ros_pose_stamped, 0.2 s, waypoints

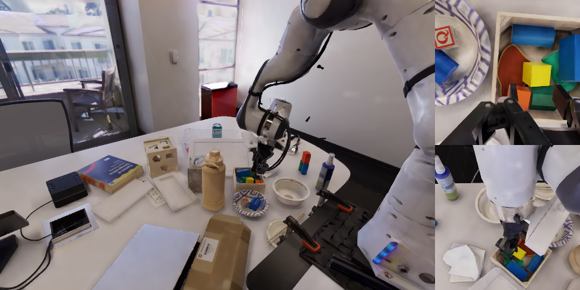R 504 -123 85, 15 15 -98, 81 -59 3, 44. Camera 38 530 647, 65 -59 -48, -66 -75 2
pose: {position: {x: 0.5039, y: -0.1228, z: 0.0847}, orientation: {x: -0.885, y: -0.454, z: -0.100, w: 0.033}}
gripper: {position: 0.0443}

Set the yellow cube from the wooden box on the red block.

pose: {position: {x: 0.5143, y: -0.1243, z: 0.0754}, orientation: {x: -0.882, y: -0.457, z: -0.108, w: 0.034}}
gripper: {position: 0.0441}
